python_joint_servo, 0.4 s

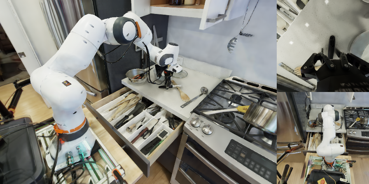R joints 12 50 -11 -85 18 136 33, 721 53 24, 4 6 -100, 65 76 7, 51. Camera -37 -506 632, 52 62 -58, 76 -65 -2
arm.servo_j([0.213, 0.875, -0.193, -1.479, 0.323, 2.375, 0.567])
arm.gripper.move(0.051)

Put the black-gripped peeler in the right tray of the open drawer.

arm.servo_j([0.208, 0.918, -0.192, -1.427, 0.332, 2.389, 0.593])
arm.gripper.move(0.052)
